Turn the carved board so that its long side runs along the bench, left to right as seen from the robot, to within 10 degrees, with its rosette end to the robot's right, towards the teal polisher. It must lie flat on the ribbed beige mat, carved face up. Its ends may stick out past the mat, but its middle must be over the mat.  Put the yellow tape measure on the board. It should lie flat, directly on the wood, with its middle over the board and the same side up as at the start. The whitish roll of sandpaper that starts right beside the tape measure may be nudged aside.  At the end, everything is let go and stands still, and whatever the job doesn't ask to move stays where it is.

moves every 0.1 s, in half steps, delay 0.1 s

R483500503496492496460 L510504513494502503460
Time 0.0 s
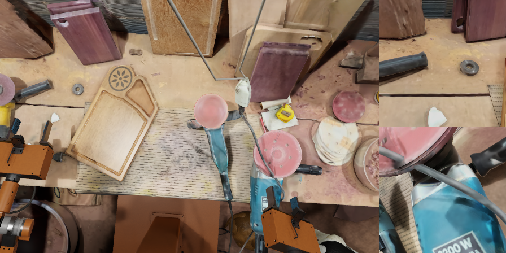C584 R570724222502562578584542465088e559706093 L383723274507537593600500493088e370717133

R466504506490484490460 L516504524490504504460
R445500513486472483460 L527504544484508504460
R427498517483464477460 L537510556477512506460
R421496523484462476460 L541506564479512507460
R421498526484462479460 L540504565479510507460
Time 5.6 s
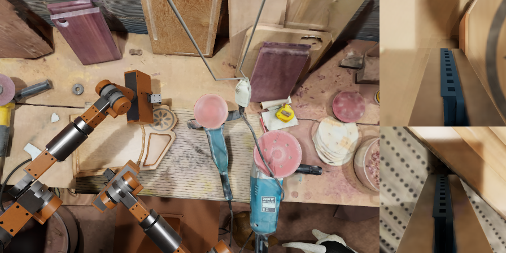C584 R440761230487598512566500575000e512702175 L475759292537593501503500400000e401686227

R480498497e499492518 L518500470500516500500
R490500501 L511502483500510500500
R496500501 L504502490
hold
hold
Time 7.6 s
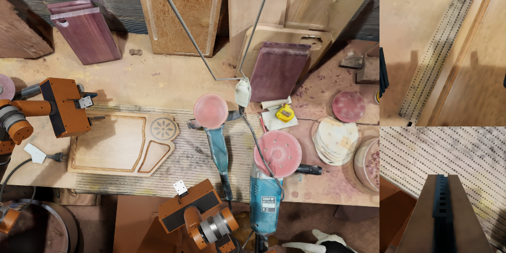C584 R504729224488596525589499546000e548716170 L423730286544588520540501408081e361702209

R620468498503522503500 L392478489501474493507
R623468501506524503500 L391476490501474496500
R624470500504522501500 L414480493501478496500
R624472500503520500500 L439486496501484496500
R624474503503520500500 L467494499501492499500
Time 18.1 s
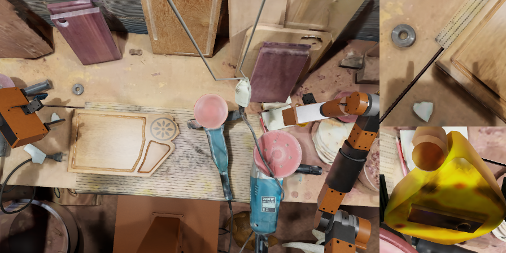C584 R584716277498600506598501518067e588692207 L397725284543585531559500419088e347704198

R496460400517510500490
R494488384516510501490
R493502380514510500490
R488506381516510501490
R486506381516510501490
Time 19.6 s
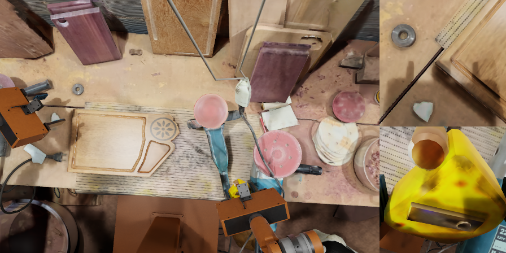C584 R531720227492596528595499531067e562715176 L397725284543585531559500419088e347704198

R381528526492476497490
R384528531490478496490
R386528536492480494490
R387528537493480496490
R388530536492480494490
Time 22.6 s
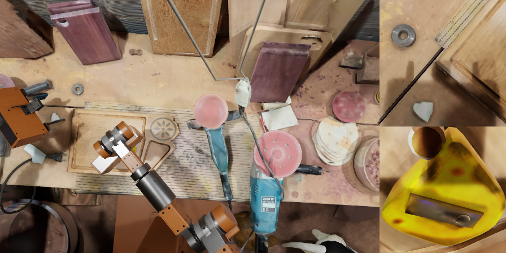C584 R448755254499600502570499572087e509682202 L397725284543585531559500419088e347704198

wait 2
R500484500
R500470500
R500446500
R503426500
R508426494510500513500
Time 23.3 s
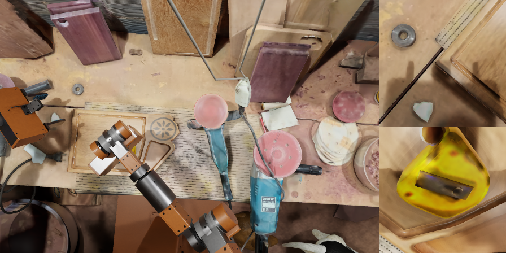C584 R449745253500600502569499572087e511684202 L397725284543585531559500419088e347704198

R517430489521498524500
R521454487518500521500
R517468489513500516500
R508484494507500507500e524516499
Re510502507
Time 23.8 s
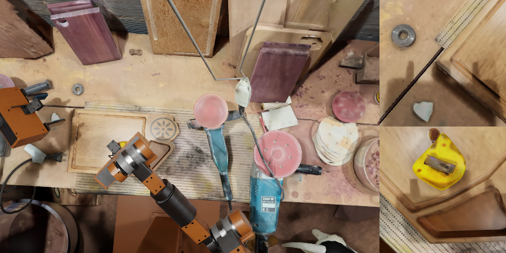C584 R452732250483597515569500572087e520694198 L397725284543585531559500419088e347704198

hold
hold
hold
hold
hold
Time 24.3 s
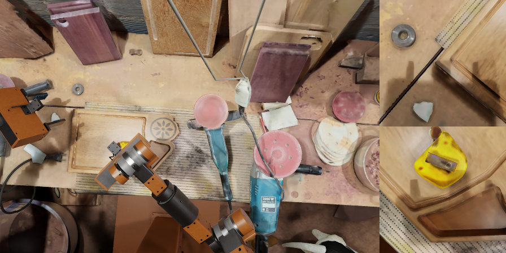C584 R452732251484597515569500572087e521694198 L397725284543585531559500419088e347704198

hold
hold
hold
hold
hold
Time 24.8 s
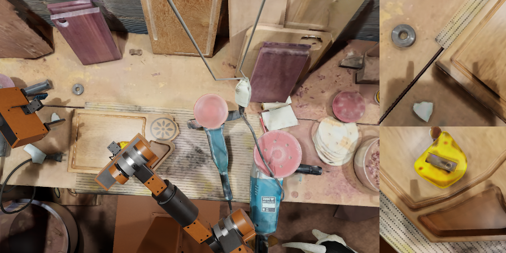C584 R452732251484597515569500572087e521694198 L397725284543585531559500419088e347704198

hold
hold
hold
hold
hold
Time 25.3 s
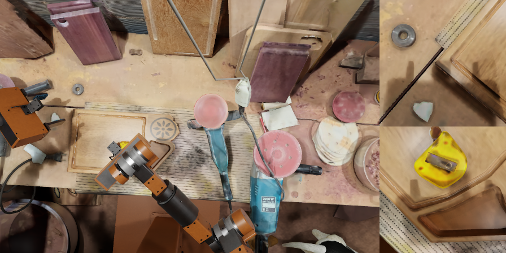C584 R452732251484597515569500572087e521694198 L397725284543585531559500419088e347704198

done
